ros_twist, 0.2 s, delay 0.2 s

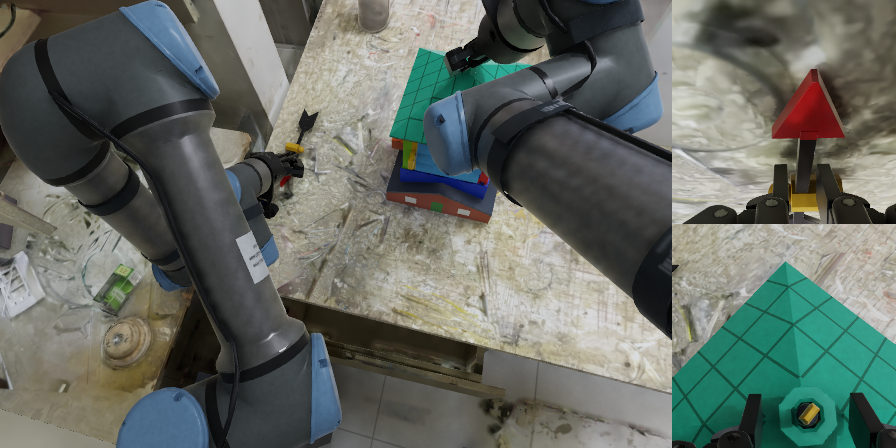R 616 -12 335, 41 30 -86, 59 -81 0, 46. L 580 349 20, 70 -7 -71, 11 99 0, 17. Camera 91 7 885, 36 21 -91, 23 -96 -13

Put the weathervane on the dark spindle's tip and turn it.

right_twist: {linear: {x: 0.000, y: 0.000, z: 0.000}, angular: {x: 0.00, y: 0.00, z: 0.00}}
right_gripper: {position: 0.046}
left_twist: {linear: {x: 0.000, y: -0.001, z: 0.000}, angular: {x: 0.00, y: -0.01, z: 0.00}}
left_gripper: {position: 0.000}
